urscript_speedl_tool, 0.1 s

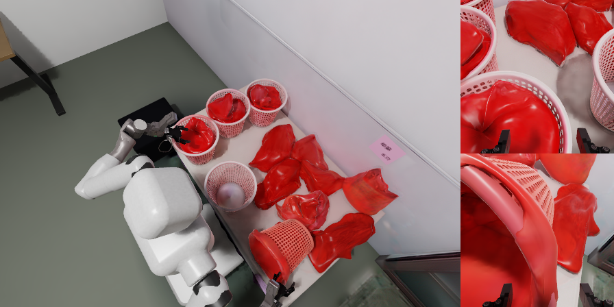R 274 1270 -51, 65 43 63, 76 -34 -55, 70. L -236 1051 643, 78 60 19, 22 3 -98, 70. Camera 1576, 0 89 45, 100 0 0

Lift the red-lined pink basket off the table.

speedl(in_tool([0.003, -0.004, 0.022, 0.00, 0.00, 0.00]), a=5) # right
rq_move(0) # right
speedl(in_tool([0.000, 0.000, 0.000, 0.00, 0.00, 0.00]), a=5) # left
rq_move(0) # left
